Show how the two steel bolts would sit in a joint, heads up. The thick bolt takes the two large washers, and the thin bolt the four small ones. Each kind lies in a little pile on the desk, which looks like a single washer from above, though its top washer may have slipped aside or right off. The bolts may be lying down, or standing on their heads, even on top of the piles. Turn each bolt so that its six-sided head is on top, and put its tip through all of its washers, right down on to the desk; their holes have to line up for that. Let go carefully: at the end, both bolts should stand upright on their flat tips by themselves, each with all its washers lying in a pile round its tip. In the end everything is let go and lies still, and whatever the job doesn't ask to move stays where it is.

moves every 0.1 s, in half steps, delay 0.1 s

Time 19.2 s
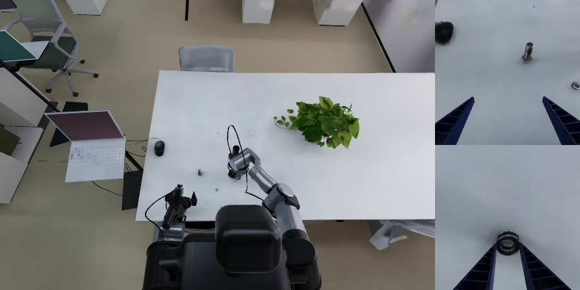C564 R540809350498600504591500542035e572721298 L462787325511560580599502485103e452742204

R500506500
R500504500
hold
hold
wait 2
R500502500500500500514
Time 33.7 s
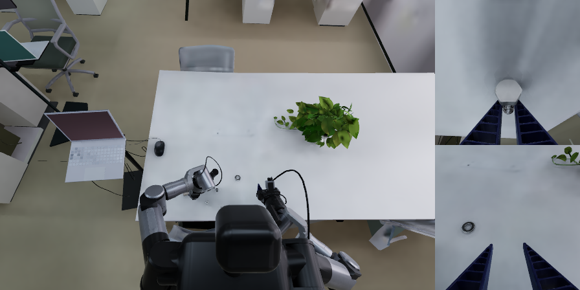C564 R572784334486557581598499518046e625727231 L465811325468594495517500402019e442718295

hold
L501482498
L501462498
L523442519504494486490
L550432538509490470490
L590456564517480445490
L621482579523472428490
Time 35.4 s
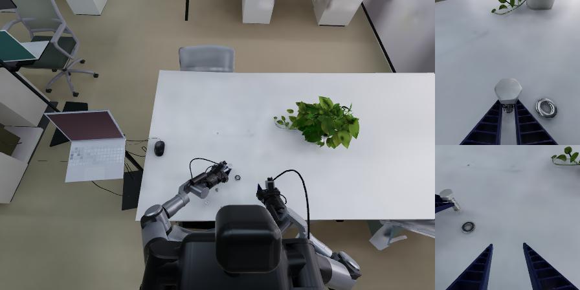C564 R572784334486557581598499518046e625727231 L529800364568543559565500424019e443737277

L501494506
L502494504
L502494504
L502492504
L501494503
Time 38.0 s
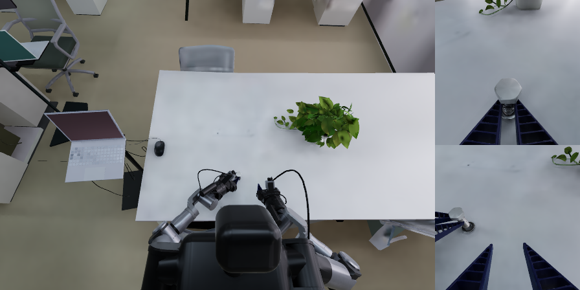C564 R572784334486557581598499518046e625727231 L541801351569542560566500425019e453748262

hold
L501504498
L501504498
L501506498
L501506498
L501508498
L500508500
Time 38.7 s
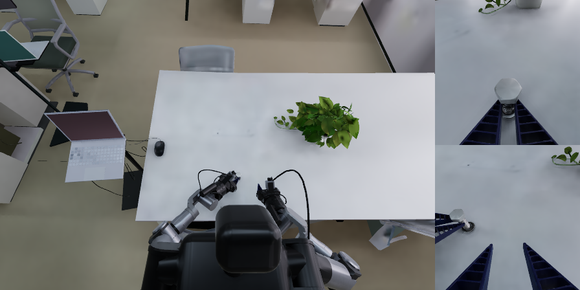C564 R572784334486557581598499518046e625727231 L541802351569542559566500425019e453747262

L500508500
L500508500
L500506500
hold
hold
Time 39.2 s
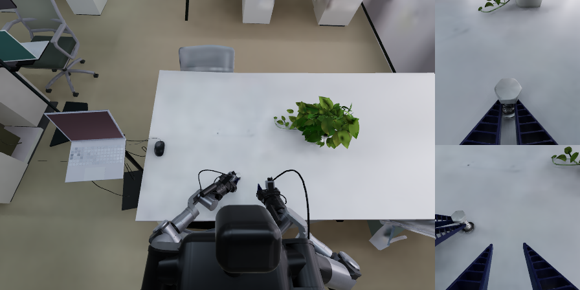C564 R572784334486557581598499518046e625727231 L541804351569542559566500425019e453747263

hold
L500502500
L500504500
L498506499
L498506499
L498506499
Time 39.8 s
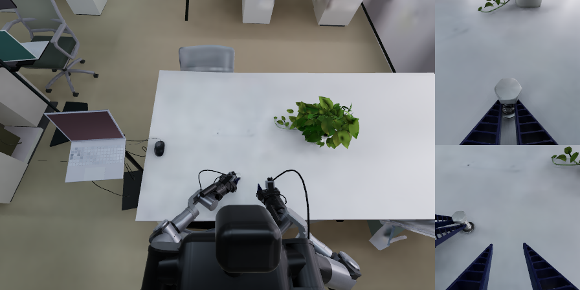C564 R572784334486557581598499518046e625727231 L541804351569542560566500425019e453747263

L498506499
L498506499
L498506499
L497506498
L498506496
L498504496
L498504499
L498504499
L498504499
L498504499
L498504499
L498504499
L498504499
L498504499
L498504499
L498502499
L498500499
L498500499500500500538
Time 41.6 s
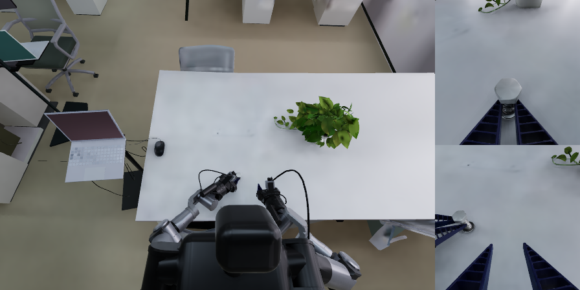C564 R572784334486557581598499518046e625727231 L541804351569542560566500425019e453747263

L498502499500500500538
L500498500500500500530
L505490503503500499510
L506486506
L507488504
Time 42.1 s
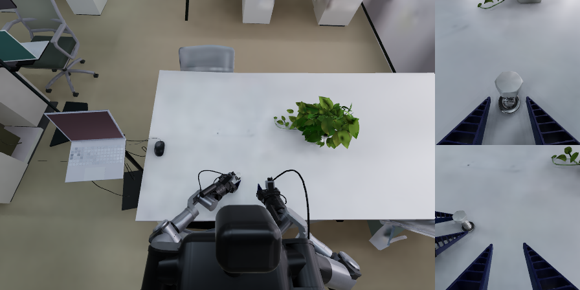C564 R572784334486557581598499518046e625727231 L540806351568543559565500424055e453747263

L503494502
L491482492
L479470480
L475440483
L483412490
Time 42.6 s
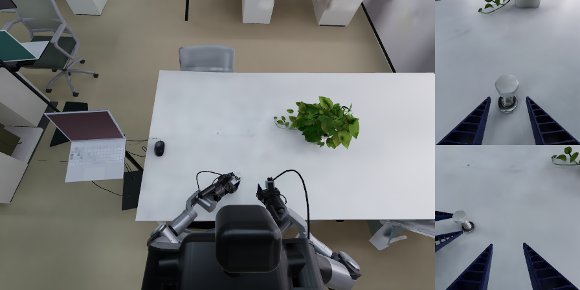C564 R572784334486557581598499518046e625727231 L539800348568543559565500424055e451748259

L491436499
L494482501
L494506499
L496504500
L496504500
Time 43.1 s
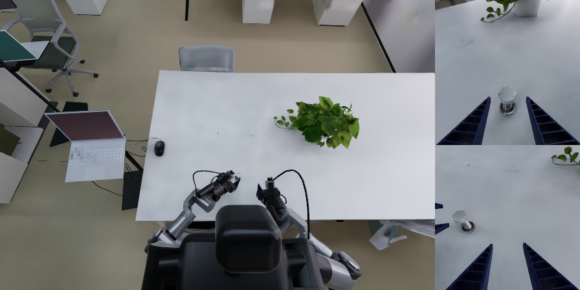C564 R572784334486557581598499518046e625727231 L537790347569542559565500424055e449749255

L496502500
hold
hold
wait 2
L478508482489498510479
L457514467479494522479
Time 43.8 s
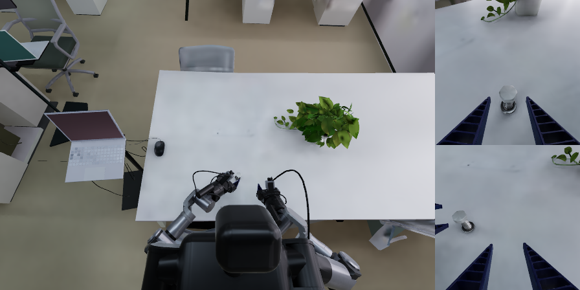C564 R572784334486557581598499518046e625727231 L536791347568544559566500425050e449749254

L426516441464490539488
L405518418451488550500e484494514
L388518410445488555500e482486545
L389518413447490556500
L399522417447490552500
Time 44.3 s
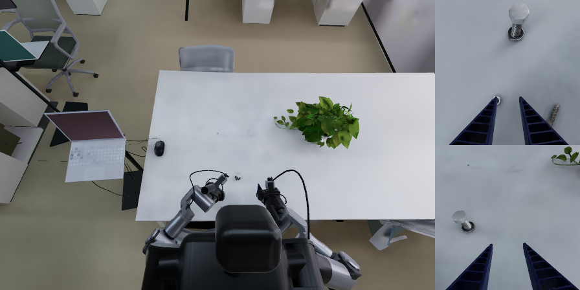C564 R572784334486557581598499518046e625727231 L511799327533587535573499432035e447748256

L405528418446490546500
L438528448462494531500e491476553
L468526476481496516500e479476541
L481516493493500507500
L497504498
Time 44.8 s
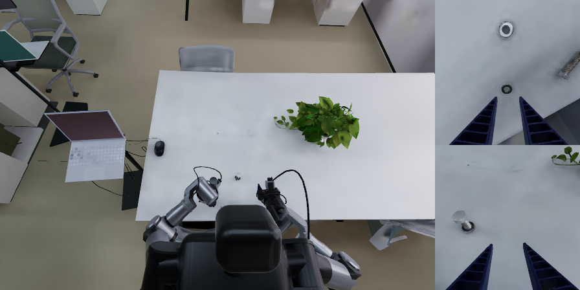C564 R572784334486557581598499518046e625727231 L493806312504600504578500438035e447744268

hold
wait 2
L502510504
L501518506
L501518503
L503514502e486486519
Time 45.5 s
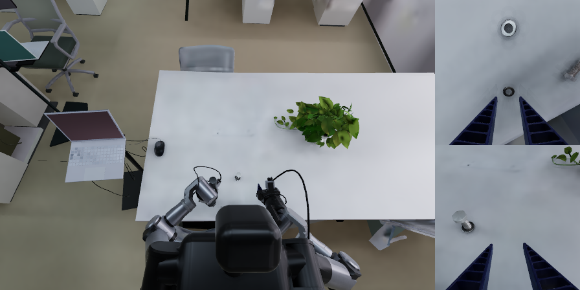C564 R572784334486557581598499518046e625727231 L493808313504600504578500438035e446743268

L504512500e482484522
L496512502
L501510498
L499508497
L499508497e490488513
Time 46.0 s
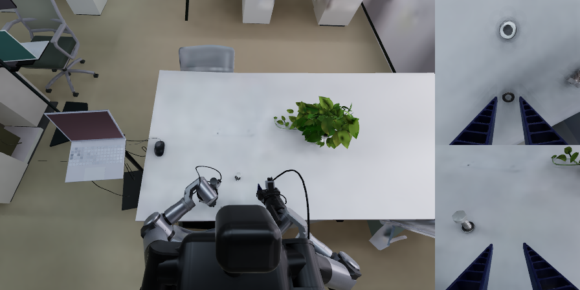C564 R572784334486557581598499518046e625727231 L493811313504600504578499437035e444741271

L499508497e488486516
L496506502
hold
hold
hold
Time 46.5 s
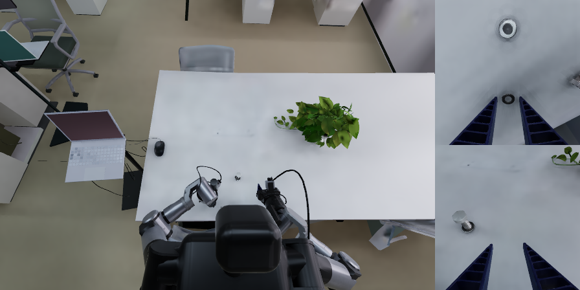C564 R572784334486557581598499518046e625727231 L493812313504600504578499437034e442740272

hold
L500502500
L500504500
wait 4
L501502498
L500500500
L500500500500500500494
L501502498500500500494
L501502498500500500488
L501500498500500500488
L501500498499500502489
L501500498500500500494
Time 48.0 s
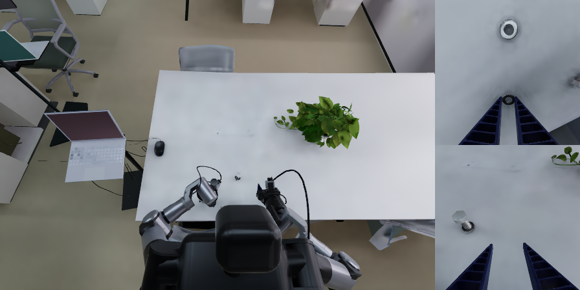C564 R572784334486557581598499518046e625727231 L493812313503600504578500437019e442740272

hold
hold
hold
L498500499500500500507
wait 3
L500498500
L500496500
L500490500
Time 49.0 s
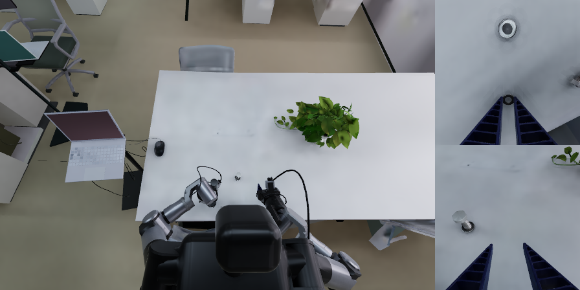C564 R572784334486557581598499518046e625727231 L493812313504600504578500437018e442740273

L502484501e490486517
L502480504e488482523
L504480509
L515484521
L527488533
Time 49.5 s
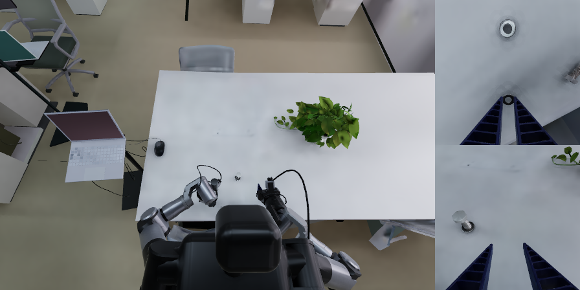C564 R572784334486557581598499518046e625727231 L493809313503600504578500438018e441737276

L537492544
L535498543e534476544
L527498536e524474541
L517498529
L519500523
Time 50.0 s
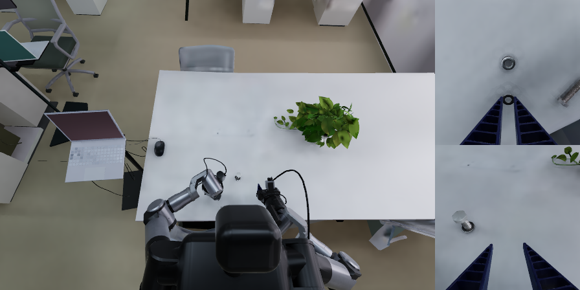C564 R572784334486557581598499518046e625727231 L500808322504600504578500438018e448733283

L519500519
L516500517
L515498514
L513498513e510484518
L511498509e506484518
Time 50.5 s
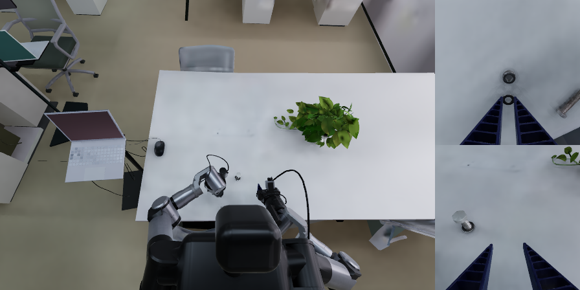C564 R572784334486557581598499518046e625727231 L504808326504600503578499438018e452732286

L503500511
L505504510
L508504510
L509500505
L505498503
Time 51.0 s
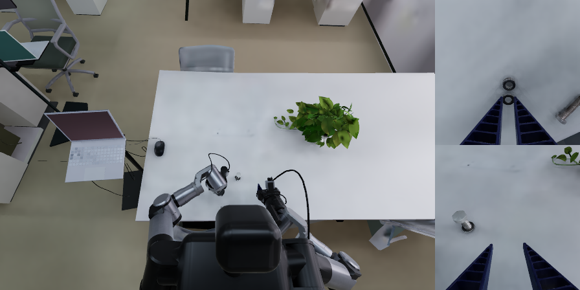C564 R572784334486557581598499518046e625727231 L505809328504600504578500438018e453730288

L505498503
L503498502
L504498500
L504498500
L504498500
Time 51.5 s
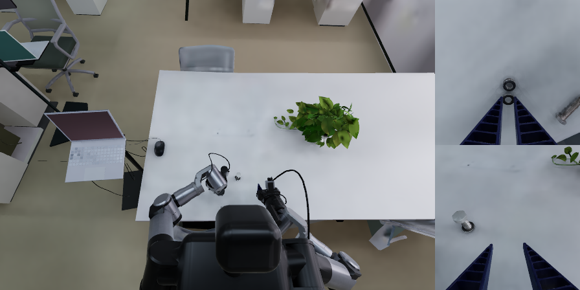C564 R572784334486557581598499518046e625727231 L505809328503600504578500438018e454730289

hold
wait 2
L506500506
L509502512
L508502514
L505502510
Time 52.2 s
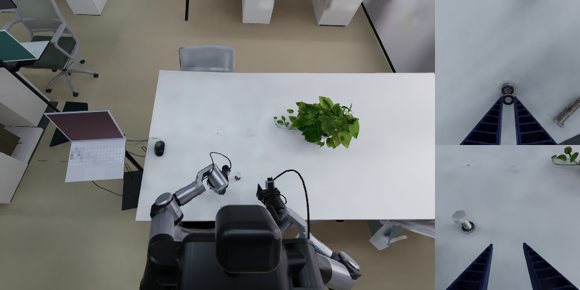C564 R572784334486557581598499518046e625727231 L507809330504600504578500437018e456730289

L508502510
L506502509
L501504506
L499506502e500490507
L499506502e499490509
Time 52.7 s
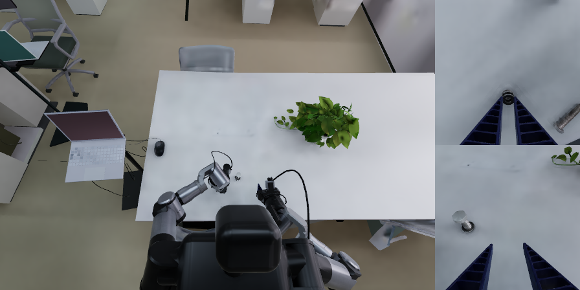C564 R572784334486557581598499518046e625727231 L509810331504600504578499437018e458729290

L492504505
L493502503
L494502501
L494502501
L496502500
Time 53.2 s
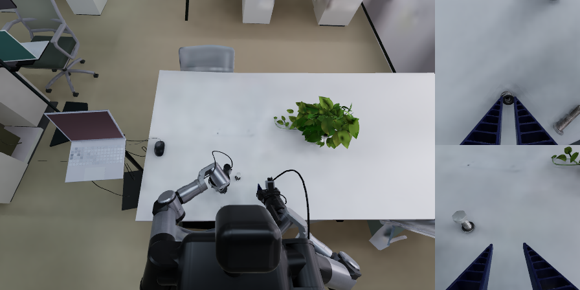C564 R572784334486557581598499518046e625727231 L508810331504600504578500437018e458728291

L497500501
hold
L500500500499500502514
L500500500500500500512
L503500499500502500506
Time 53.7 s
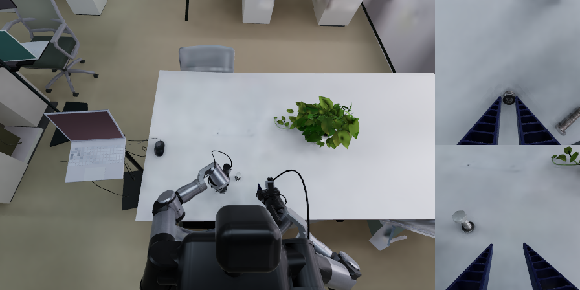C564 R572784334486557581598499518046e625727231 L508810332503600504578500438026e458728291

hold
hold
hold
L501484498
L500470500
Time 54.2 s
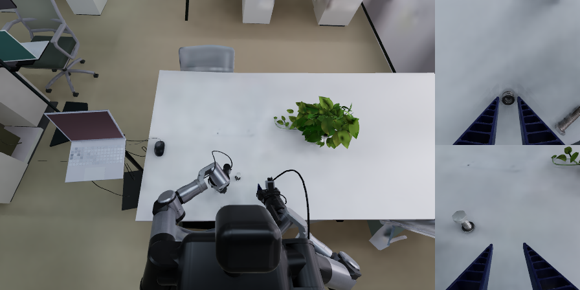C564 R572784334486557581598499518046e625727231 L508810331503600504578500437029e458727291

L501476506
L500492504
hold
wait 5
L501490498500490500507
L500480496500480500507
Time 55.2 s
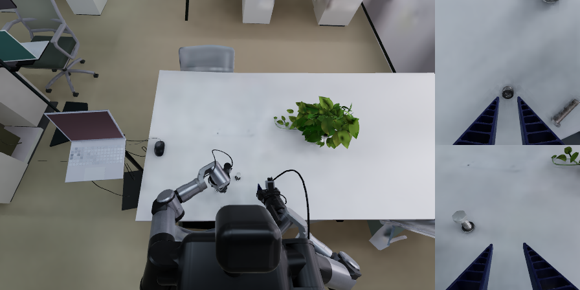C564 R572784334486557581598499518046e625727231 L508806331503600504579500438030e457727292

L505482489500452500505
L509490482497426501500
L517498473496418500500
L516500474498414499500
L514502473497414498500e499512490
